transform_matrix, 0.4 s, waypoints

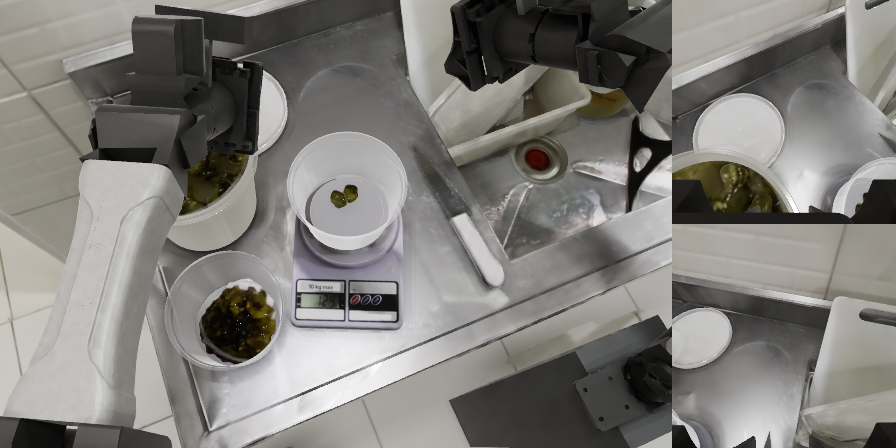R 440 -222 220, 78 21 -59, 25 -97 0, 46. L 469 76 192, 58 -43 -69, -56 -83 4, 41. Camera 84 99 764, 35 -14 -92, -38 -93 0
right matrix: 0.575 0.252 0.778 0.440 0.146 -0.968 0.206 -0.222 0.805 -0.004 -0.593 0.220; gripper: 0.046
left matrix: 0.592 -0.563 0.576 0.469 -0.365 -0.825 -0.431 0.076 0.718 0.045 -0.694 0.192; gripper: 0.041

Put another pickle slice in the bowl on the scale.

right matrix: 0.574 0.253 0.779 0.440 0.146 -0.968 0.206 -0.222 0.806 -0.004 -0.592 0.220; gripper: 0.045
left matrix: 0.501 -0.672 0.546 0.502 -0.355 -0.735 -0.578 0.108 0.790 0.096 -0.606 0.212
